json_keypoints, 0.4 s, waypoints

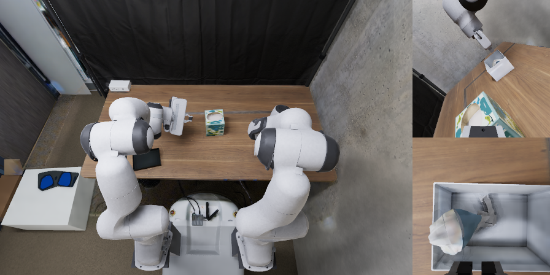R 467 -357 132, -1 0 -100, -13 -99 0, 7. L 570 80 211, 8 -94 -34, -73 18 -66, 0. Camera -148 -31 1191, 52 2 -86, 1 -100 -2
{"right": {"points": [467.8, -357.0, 252.4, 468.7, -343.4, 132.4, 465.2, -370.4, 132.4]}, "left": {"points": [560.0, 192.3, 251.9, 562.7, 81.9, 204.0, 577.3, 78.3, 217.2]}}

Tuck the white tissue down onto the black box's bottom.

{"right": {"points": [467.4, -345.4, 201.5, 469.5, -330.0, 81.5, 465.5, -359.9, 81.4]}, "left": {"points": [560.4, 192.2, 251.7, 562.9, 81.8, 203.8, 577.5, 78.2, 217.0]}}
